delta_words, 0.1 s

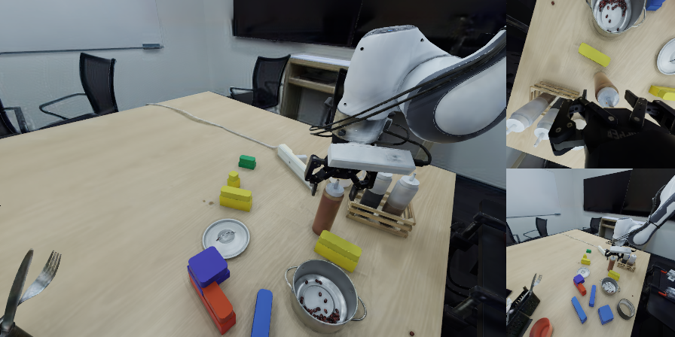R 209 346 387, 0 100 0, -99 0 15, 87. Camera 469, 3 57 82, 100 -5 0

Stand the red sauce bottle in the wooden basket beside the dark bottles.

R right 0 tipaway 0 close 39
